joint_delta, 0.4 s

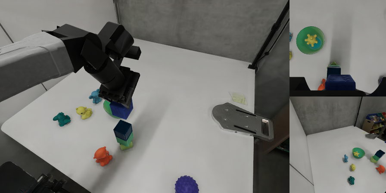R joints -11 120 116 -60 -7 -14, 465 -81 307, 46 3 -89, 7 -100 0, 45. Camera 224 -302 668, 61 33 -72, 45 -89 -3

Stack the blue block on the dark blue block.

R520481374607513536490
